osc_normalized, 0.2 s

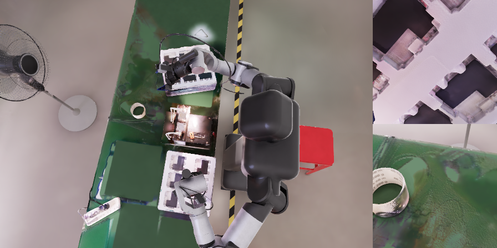R 537 -323 208, 79 21 -58, 25 -97 0, 103. L 294 215 197, 0 -1 -100, 73 68 -1, 102. Camera 306 220 1379, 3 -26 -97, -99 -13 0

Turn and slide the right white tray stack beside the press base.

[-0.055, -0.055, -0.009, 0.040, 0.098, -0.043, -1.00, 0.000, 0.000, -0.001, 0.000, 0.000, 0.000, -1.00]
